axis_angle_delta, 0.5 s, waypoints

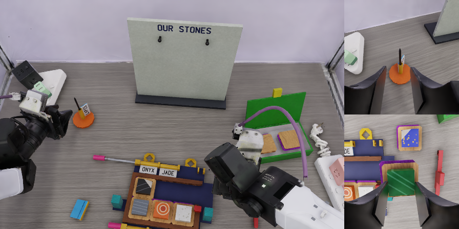R 262 -143 129, 60 -5 -80, -16 -99 -5, 40. L 468 299 140, 93 -34 -11, -35 -94 -1, 35. Camera -11 2 861, 54 -1 -84, -1 -100 1

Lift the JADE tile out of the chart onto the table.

right position: -8.8 -0.5 0.1; rotation: -0.62 0.72 0.31 3.9; gripper: 0.0
left position: 0.0 0.0 0.0; rotation: -0.88 0.04 -0.47 0.1; gripper: 3.6
